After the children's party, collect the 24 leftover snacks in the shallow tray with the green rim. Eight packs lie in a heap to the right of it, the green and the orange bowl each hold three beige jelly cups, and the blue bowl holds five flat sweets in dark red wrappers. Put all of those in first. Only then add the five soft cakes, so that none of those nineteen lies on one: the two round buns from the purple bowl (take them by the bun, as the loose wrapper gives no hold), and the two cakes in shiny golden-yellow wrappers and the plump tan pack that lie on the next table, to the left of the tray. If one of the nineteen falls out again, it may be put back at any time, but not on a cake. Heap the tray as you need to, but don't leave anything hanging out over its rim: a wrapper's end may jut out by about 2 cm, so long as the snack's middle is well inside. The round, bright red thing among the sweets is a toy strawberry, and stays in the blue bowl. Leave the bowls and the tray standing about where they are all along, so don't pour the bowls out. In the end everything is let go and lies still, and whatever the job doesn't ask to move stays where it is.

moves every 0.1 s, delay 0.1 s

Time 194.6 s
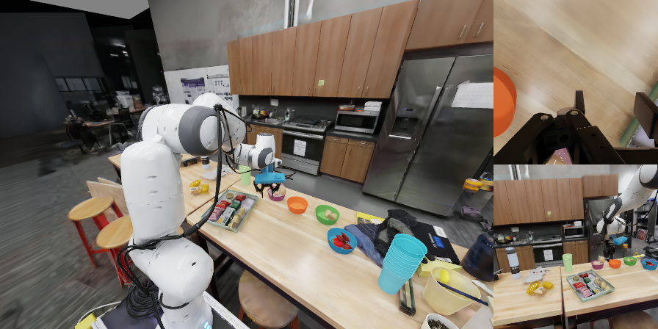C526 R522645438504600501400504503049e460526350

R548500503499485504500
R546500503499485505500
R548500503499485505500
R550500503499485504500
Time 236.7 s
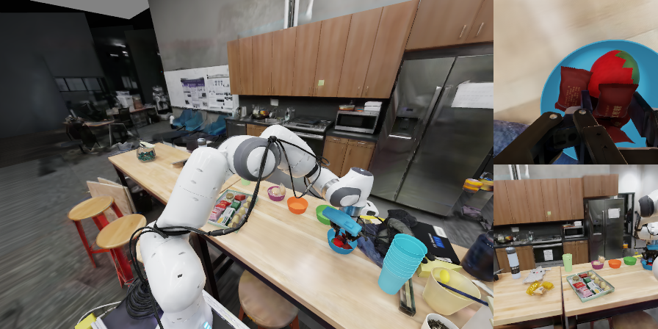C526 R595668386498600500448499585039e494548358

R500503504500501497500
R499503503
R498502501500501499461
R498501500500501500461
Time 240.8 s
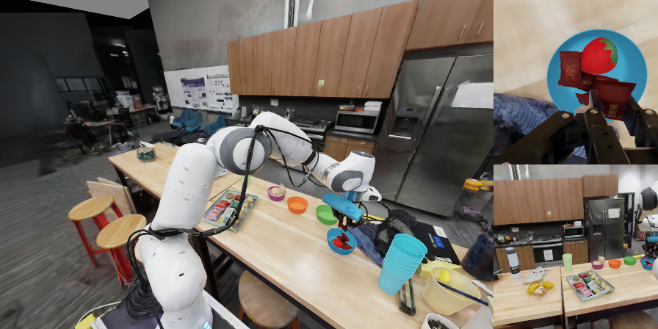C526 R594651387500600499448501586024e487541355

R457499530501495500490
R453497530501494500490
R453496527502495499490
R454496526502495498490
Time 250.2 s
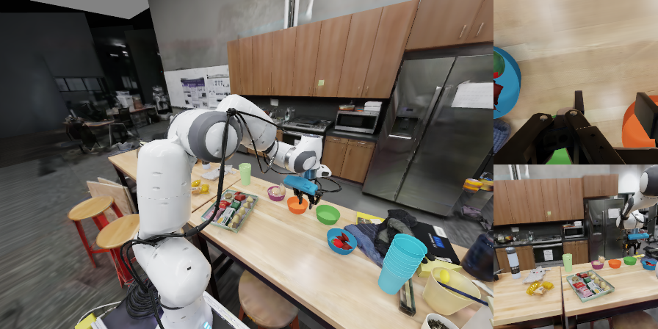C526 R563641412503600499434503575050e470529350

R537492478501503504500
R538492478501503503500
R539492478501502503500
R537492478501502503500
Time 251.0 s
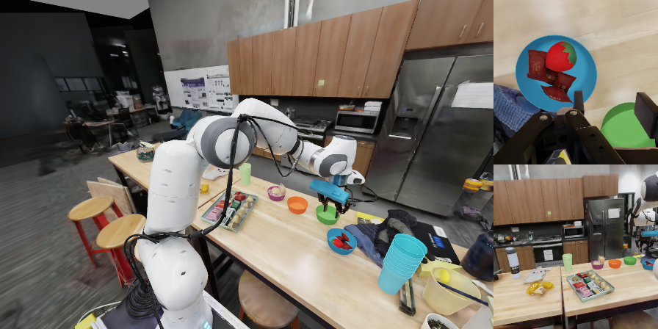C526 R586639394503600499442502581050e480534351

R522499492501500503500
R517502495501500503500
R515504496502499503500
R514504496502499503500
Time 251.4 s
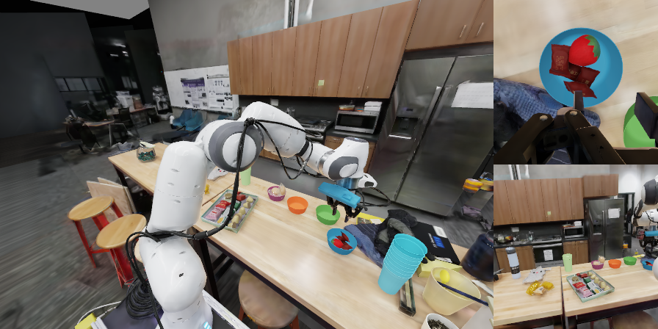C526 R591640390502600498444503583050e483536351

R512502497502499503500
R511501498502499503500
R510500499502499502500
R509499499502499502500
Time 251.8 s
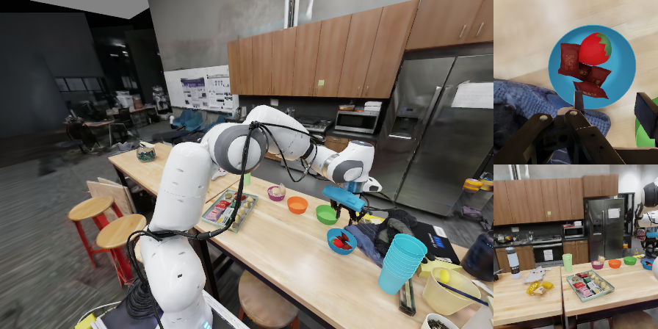C526 R594643388502600498445502584050e486538352

R509499499502498502500
R508498500502498502500
R506497502502498502500
R504496503502498502500
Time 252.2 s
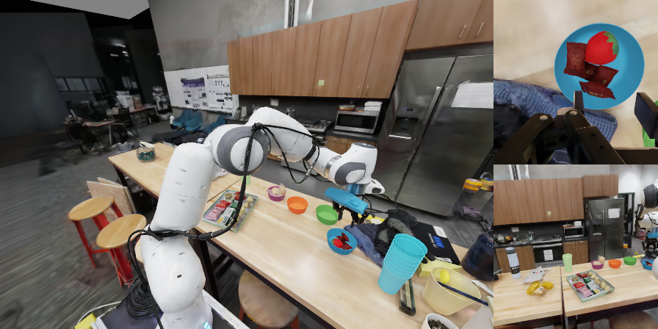C526 R596644386502600498446503584050e487539352

R503495504502498502500
R503494504503498502500
R503494504503498502500
R502495502502498502500
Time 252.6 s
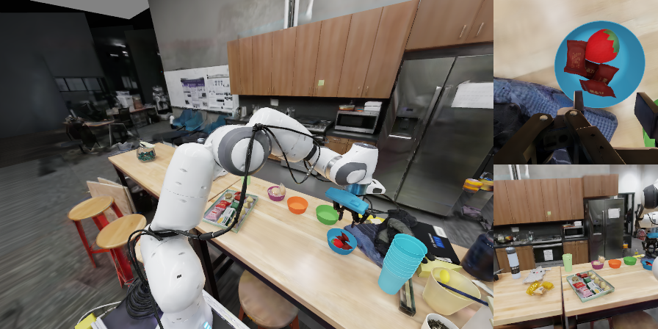C526 R597644387501600500445501584050e488540352

R501497501
hold
hold
hold
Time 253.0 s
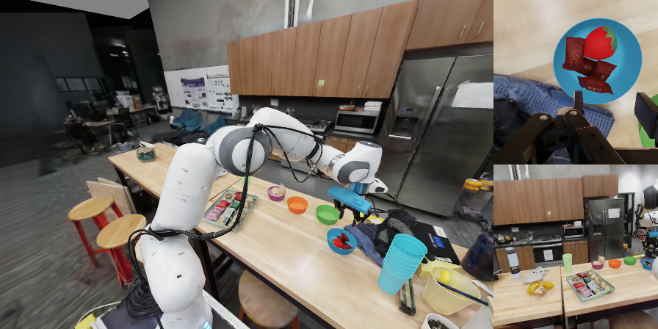C526 R597643387500600500444500583050e488540353

hold
hold
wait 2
R500502501500492500500
R502505502500484500500
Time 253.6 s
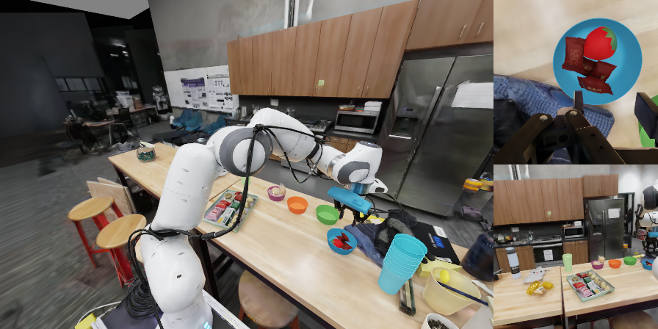C526 R597643387500600500443500582050e488540353

R503508503500477500500
R505510504500475500500
R506511505500473500500
R508511504500473499500
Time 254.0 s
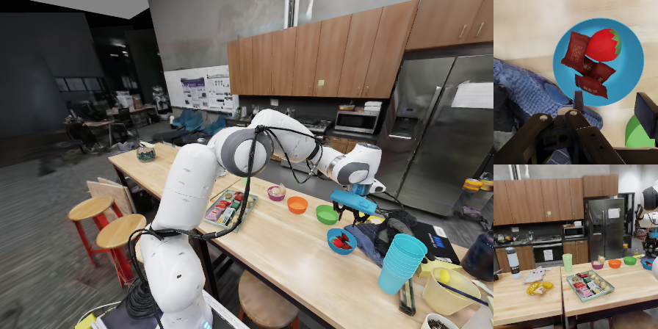C526 R597645388499600500425499566050e489542353

R508511503500472499494
R509510502500472499494
R510510502500472498492
R510510501500472498500
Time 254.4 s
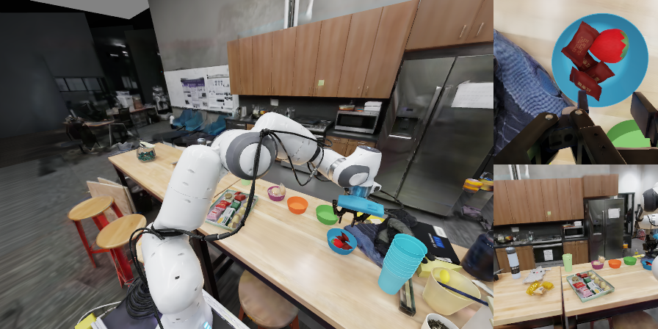C526 R598648389498600501409498542043e492543353

R510511501500472498500
R511511501500472497500
R511511502500472497495
R511511502500472497495
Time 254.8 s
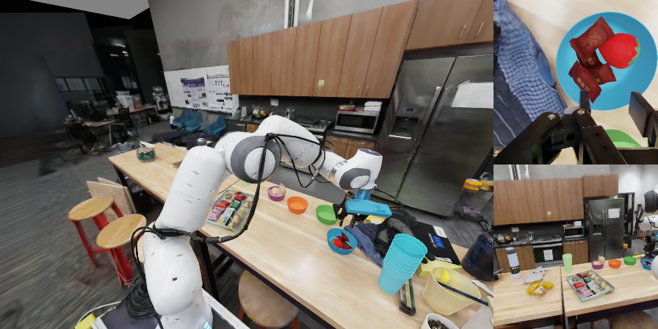C526 R599651389497600501401497515040e494545353

R510511502500471497495
R510511502500471497500
R509511501500472497500
R508511501500472497500
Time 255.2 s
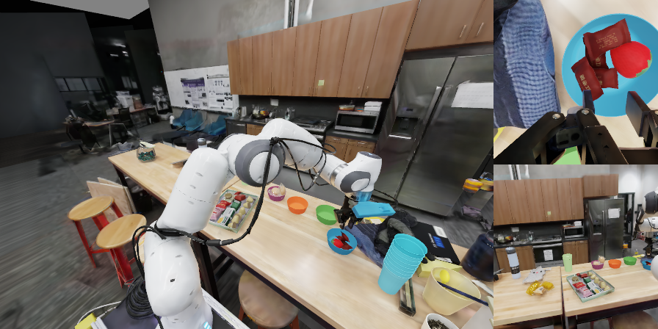C526 R599655390497600500401497486035e496547353

R508511501500472497500
R507511501500471497500
R507519501501475497500
R507527501501479497500
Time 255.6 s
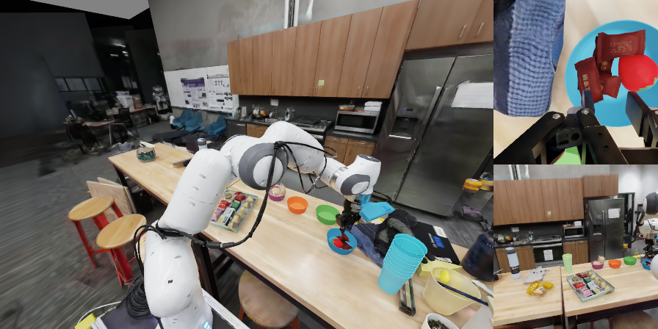C526 R600658389497600500407497462035e497548352

R507531501501486497500
R506532501500492497500
R504526501500495497500
R503520501500497497500
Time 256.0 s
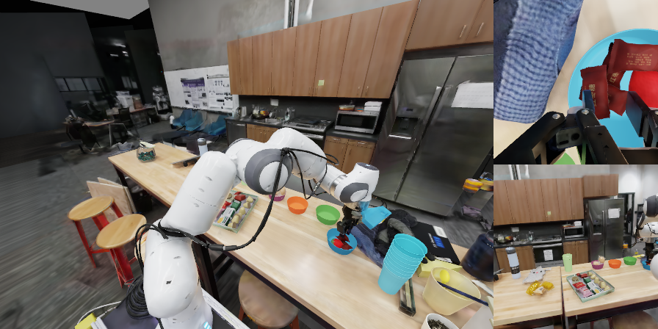C526 R600667389497600500413497450035e500551352

R502514500501498496500
R502511500501499497500
R501510500501499497500
R500510500
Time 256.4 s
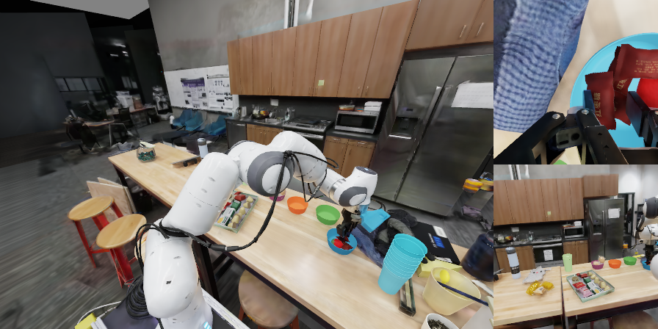C526 R601669389497600500414498449035e501553353

R499508500
R500507500501499497500
R500507500
R499506500
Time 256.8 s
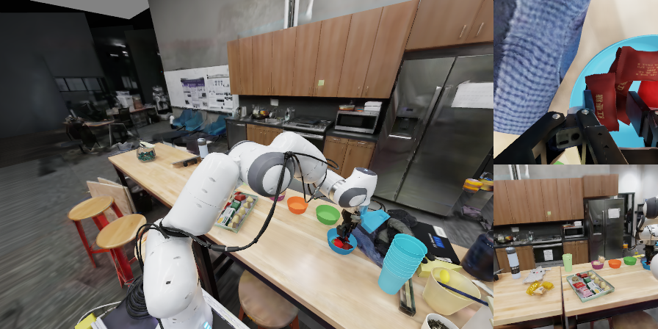C526 R601670389498600500414498449035e502553353

R498506500500499498465
R498506500500499498465
R497504500500499499467
R499500500500500499477
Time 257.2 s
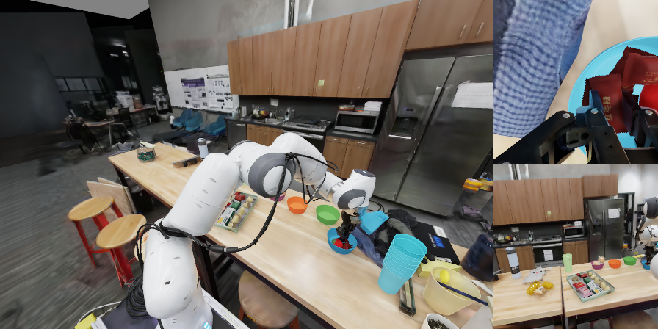C526 R601672389500600500414500448022e502553352

R498498499500501500478
R498498499500501500478
R498498499500501501478
R498498499
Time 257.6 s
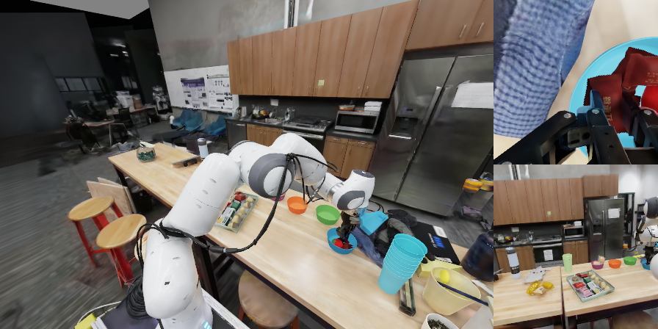C526 R601672389500600501414500448022e502553352

R498498499
R498498499
R498498499
R496491498
R494485497
R491470495
R489457494
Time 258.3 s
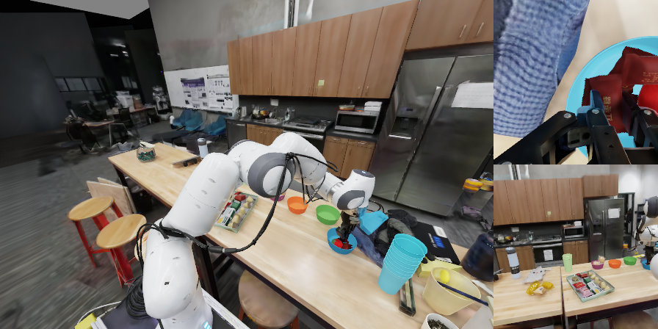C526 R600671389500600501414500449022e501551351

R491446495
R493440496
R496455497
R497473498
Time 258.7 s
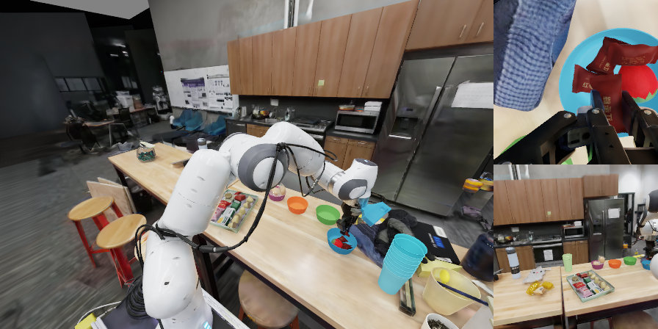C526 R598656388499600501414500449022e496545349

R499489498
R500498498
hold
R503498500
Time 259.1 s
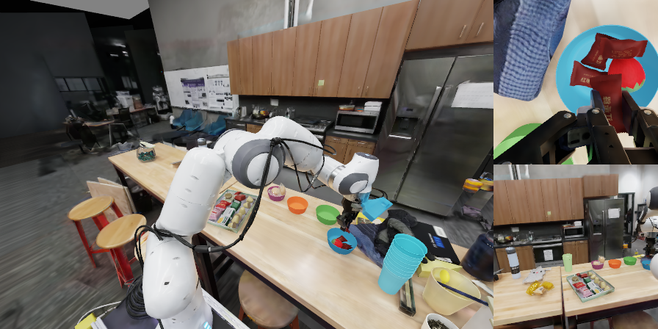C526 R597654388499600501414500449022e494543348

R503497500
R503497501
R503497501
R503497501
R503498500
R502499500
hold
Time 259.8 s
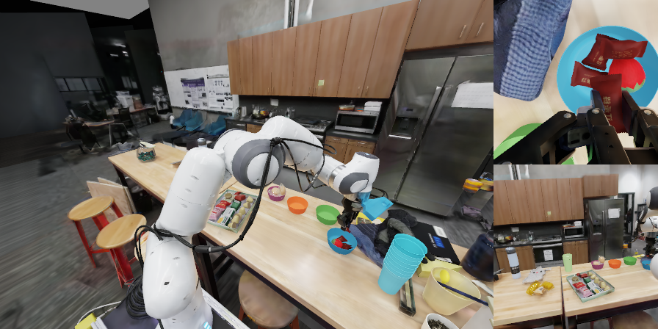C526 R598653388499600501414500449022e494543348

hold
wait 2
R488501509499502500490
R475501517499505500490
R465501522500507500490
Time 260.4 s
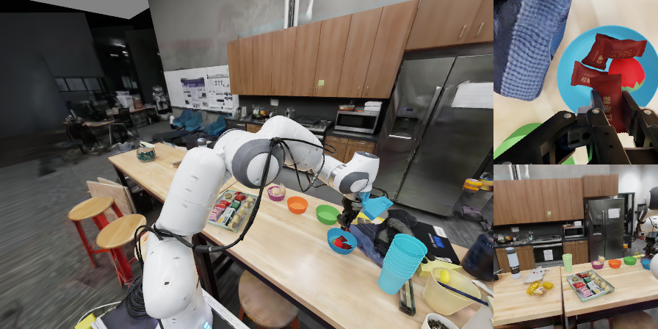C526 R597653388499600500413499450022e494543348

R456500523500508499490
R453498521500509499490
R454497518501509498490
R454497517501509497490
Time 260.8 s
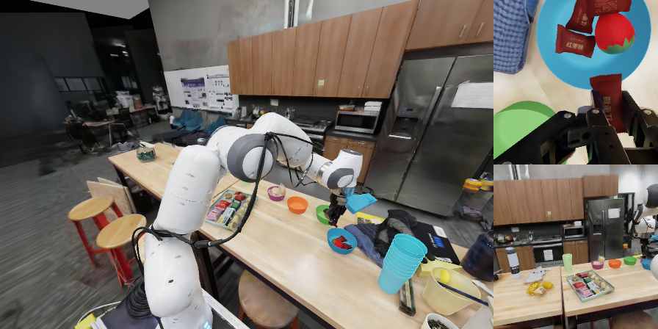C526 R585653398497600499409497458022e489540351

R453498517501509497490
R454498517501509497490
R453498518501509497490
R453498519501509497490
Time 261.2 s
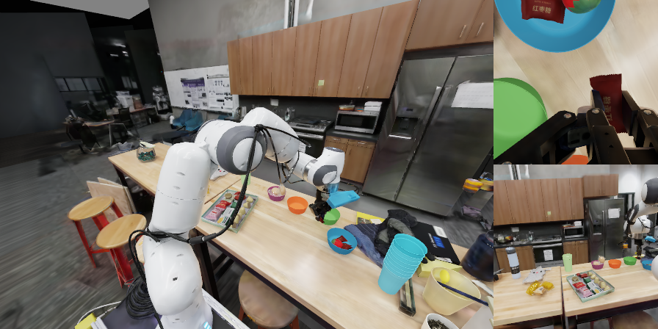C526 R575653404497600499406497465021e483536351

R455498519502508497490
R454498519502508498490
R454498520502509498490
R456498519502509498490
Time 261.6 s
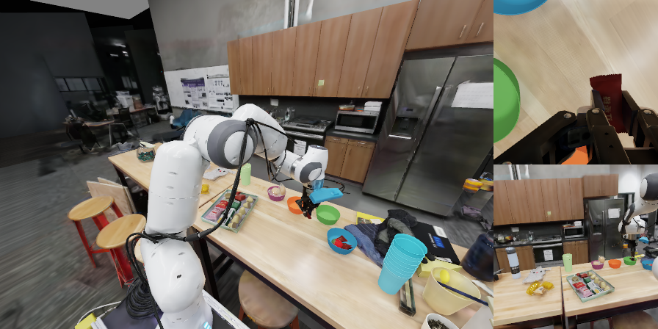C526 R561653412497600498403497475021e477533352

R455498520502509497490
R455499520502509497490
R456499519502509497490
R456498519502509497490
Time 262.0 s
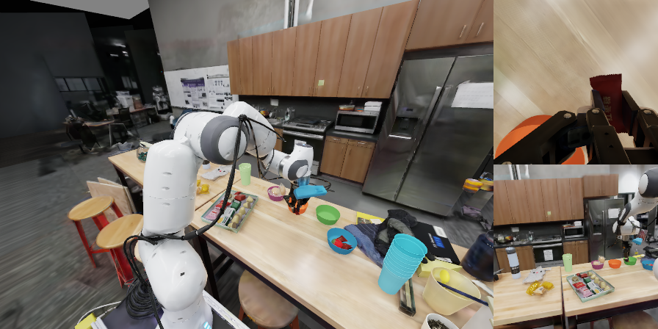C526 R548653420498600498401497484021e472531352

R456498519502509497490
R457498518502508498490
R456498519502508498490
R456498520502509498490
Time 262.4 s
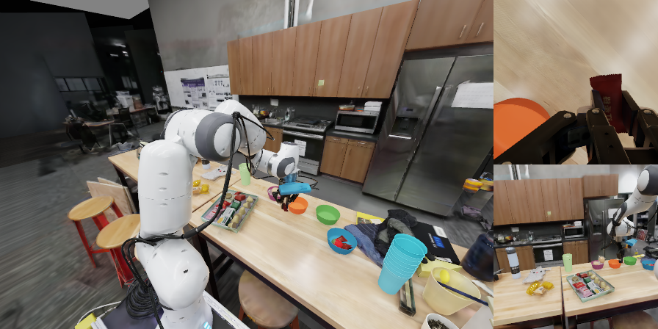C526 R536653427498600498400497493021e468529352

R458498519502509497490
R458499519502509497490
R457499519502509498490
R459499519502508498490
